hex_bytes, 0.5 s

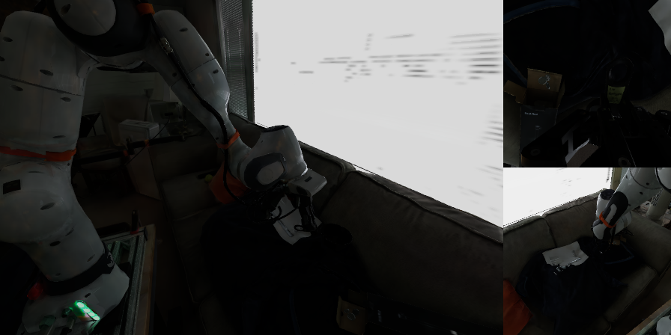R 183 466 475, 37 92 -8, 20 0 98, 18. Camera 969, -1 46 89, 100 2 0

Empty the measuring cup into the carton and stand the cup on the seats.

A709BE72F7548105DFFFF
